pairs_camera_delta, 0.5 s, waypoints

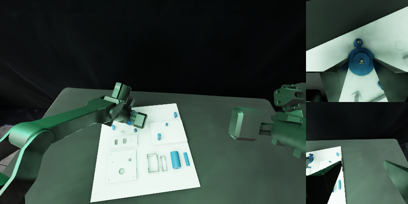R 255 38 321, 7 -17 98, 100 8 -6, 86. L -108 75 618, 16 21 96, 95 24 -21, 48. Camera 558, -1 -63 -78

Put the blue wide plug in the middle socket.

R: position x=+0 y=+0 z=+0 | L: position x=+5 y=-6 z=-31 rotation rx=-2.3 ry=-1.7 rz=-1.8 grip=-1
